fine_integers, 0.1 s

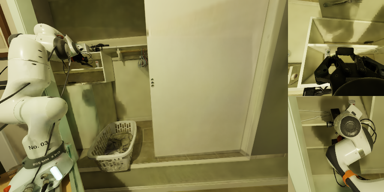R 703 -401 1055, 66 -53 -53, 63 78 1, 53. Camera -592 -87 861, 70 -68 -23, -71 -70 -8
70287,-40076,105479,7233,20294,-3902,5310

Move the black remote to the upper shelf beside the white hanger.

73976,-42579,106351,6973,19920,-4032,1362
